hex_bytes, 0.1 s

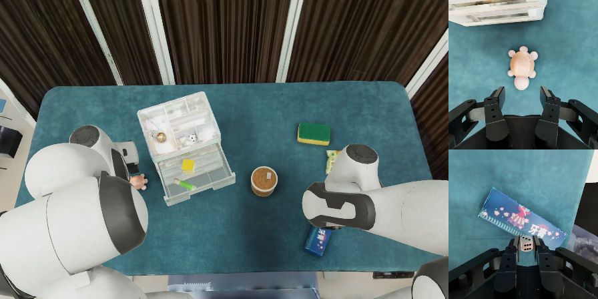R 266 1043 299, -7 98 -18, 13 -17 -98, 18. L -348 1038 437, -3 99 10, 29 11 -95, 50. Camera 1129, -2 89 46, 100 2 0

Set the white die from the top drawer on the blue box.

8077FC80A800800800FF58008008008008008006A4
